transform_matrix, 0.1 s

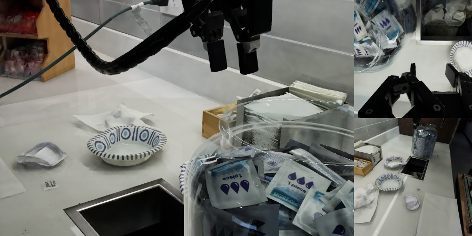R 563 -141 266, 10 -17 -98, -2 98 -17, 54. Camera 228 -569 406, 48 80 -36, 86 -52 0
matrix: -0.994 -0.020 0.104 0.563 -0.038 0.985 -0.171 -0.141 -0.099 -0.174 -0.980 0.266; gripper: 0.054

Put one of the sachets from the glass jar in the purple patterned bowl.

matrix: -0.985 -0.081 0.151 0.548 -0.101 0.986 -0.133 -0.166 -0.138 -0.147 -0.980 0.281
